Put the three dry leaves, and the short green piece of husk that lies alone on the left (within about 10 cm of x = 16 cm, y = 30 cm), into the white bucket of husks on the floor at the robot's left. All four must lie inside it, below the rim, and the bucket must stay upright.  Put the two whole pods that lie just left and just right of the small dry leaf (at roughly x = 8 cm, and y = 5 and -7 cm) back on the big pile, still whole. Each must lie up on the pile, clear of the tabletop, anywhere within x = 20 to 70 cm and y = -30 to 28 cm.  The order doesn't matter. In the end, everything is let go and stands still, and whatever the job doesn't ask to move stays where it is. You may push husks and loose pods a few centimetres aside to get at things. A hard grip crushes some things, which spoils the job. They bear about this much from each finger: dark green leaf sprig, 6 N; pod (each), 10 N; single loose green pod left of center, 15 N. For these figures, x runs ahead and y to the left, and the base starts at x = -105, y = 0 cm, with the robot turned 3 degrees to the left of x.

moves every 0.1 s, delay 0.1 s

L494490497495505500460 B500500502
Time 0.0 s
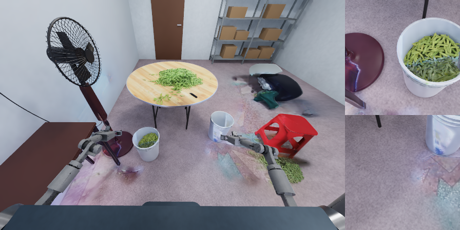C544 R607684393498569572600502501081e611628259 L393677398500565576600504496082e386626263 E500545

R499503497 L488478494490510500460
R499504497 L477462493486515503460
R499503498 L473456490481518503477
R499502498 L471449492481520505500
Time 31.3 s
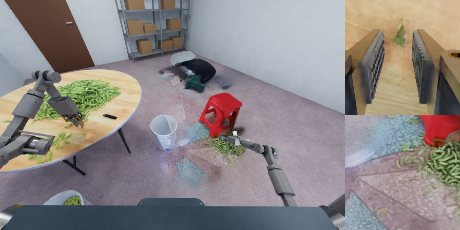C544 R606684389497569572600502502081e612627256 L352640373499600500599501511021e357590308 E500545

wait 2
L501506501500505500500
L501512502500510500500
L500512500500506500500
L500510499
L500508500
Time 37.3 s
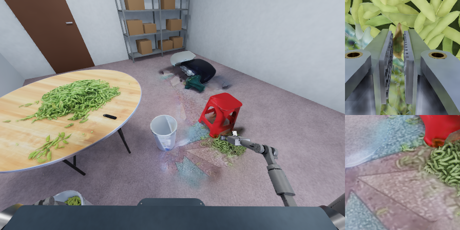C544 R606684389497569572600502502081e612627256 L325756277484598510555500584008e380623233 E500545

L499517501
L500504502
hold
hold
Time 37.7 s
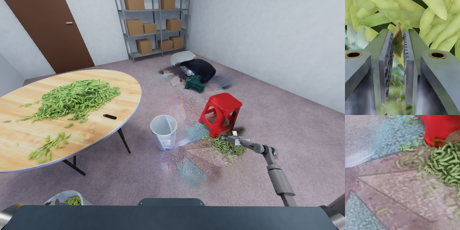C544 R606684389497569572600502502081e612627256 L326760277483598510555500583008e378624238 E500545

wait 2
L500500499500500500515
L500500500500500500515
L500500500500500500512
L500500500500500500505
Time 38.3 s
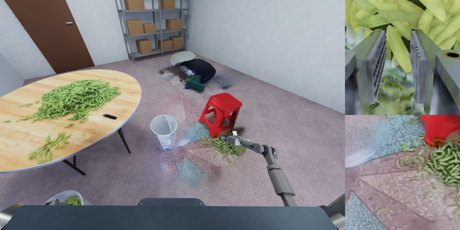C544 R606684389497569572600502502081e612627256 L326760277483598511555500583019e378624238 E500545

hold
hold
hold
L501488500499500499500
L502475499499501498500
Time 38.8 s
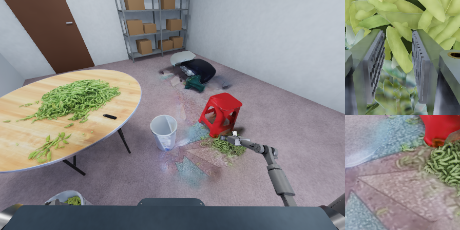C544 R606684389497569572600502502081e612627256 L325759277484598510555500583020e379624236 E500545

L502459499499502498500
L504450497497502497500
L502447499497502497500
L501446499498502496500e487487473
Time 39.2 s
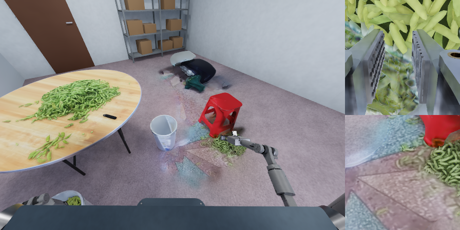C544 R606684389497569572600502502081e612627256 L326741277488599507557501582020e380621225 E500545

L499442499498502496500e480484475
L495439498497503497500
L494437500497503497500
L494436502497503496500
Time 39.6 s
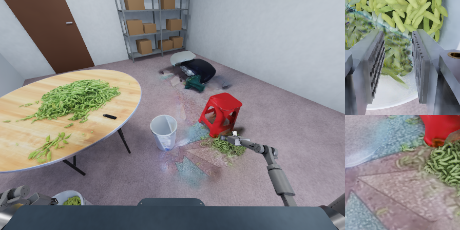C544 R606684389497569572600502502081e612627256 L327716277495600503560500580020e373616216 E500545

L493436502497503496500
L493436502497503497500
L493436502497503497500
L493436502497503496500
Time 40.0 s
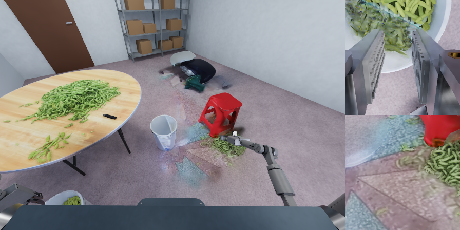C544 R606684389497569572600502502081e612627256 L326686277503600497564500577020e359609216 E500545

L492436503497502497500
L492436503497502497500
L494436507497503497500
L494436511497503497500
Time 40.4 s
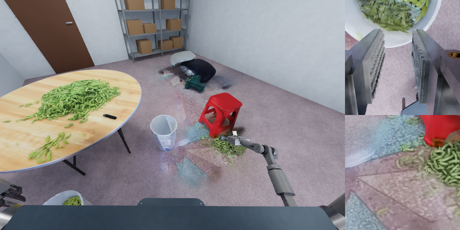C544 R606684389497569572600502503081e612627256 L324659277509599491566501575020e345601223 E500545

L497440523498503497500
L499444533498503497500
L503455547500505499500
L505465556502507502500
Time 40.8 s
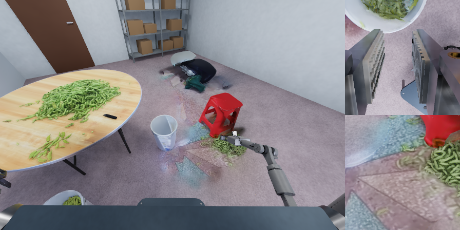C544 R606684389497569572600502502081e612627256 L323638287512598488569501573020e333594238 E500545

L509479561503509503500e488486554
L510489564503509503500
L512496564503508502500
L513498565503508502500
